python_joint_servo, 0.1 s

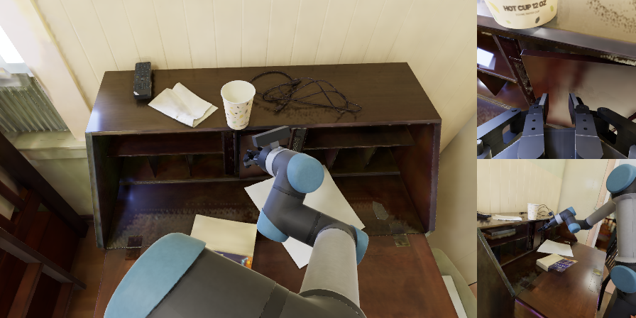R joints -209 -67 112 -171 -53 -39, 696 -68 169, 71 29 -65, 38 -93 -1, 26. Camera 149 -4 877, 59 -1 -80, -2 -100 0
arm.servo_j([-3.656, -1.174, 1.956, -2.984, -0.923, -0.678])
arm.gripper.move(0.026)

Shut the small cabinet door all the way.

arm.servo_j([-3.643, -1.158, 1.930, -2.986, -0.931, -0.666])
